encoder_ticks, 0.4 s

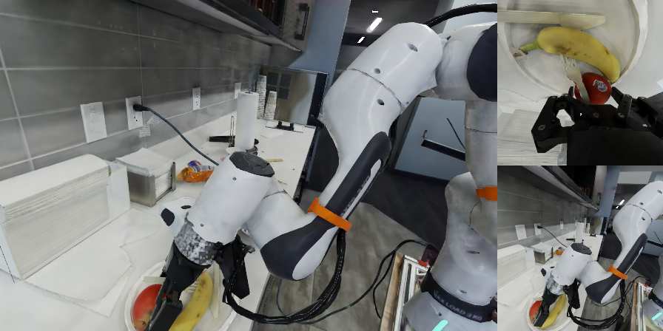R joints 26 23 15 -123 -28 172 22, 478 472 38, 32 31 -90, -69 72 0, 88. Camera 194 641 484, 51 -76 -40, -80 -59 11
2348,2308,2222,643,1724,4003,2295,88

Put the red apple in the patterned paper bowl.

2349,2308,2221,644,1724,4004,2295,50
